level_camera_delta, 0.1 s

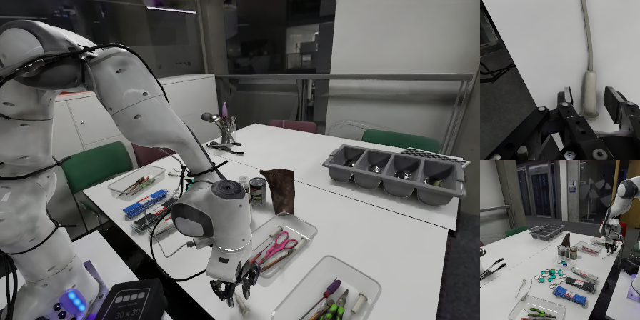R -46 593 415, -1 100 0, 89 1 45, 40. Camera 627, -3 41 91, 100 7 0

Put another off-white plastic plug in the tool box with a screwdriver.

R506513499500499498501
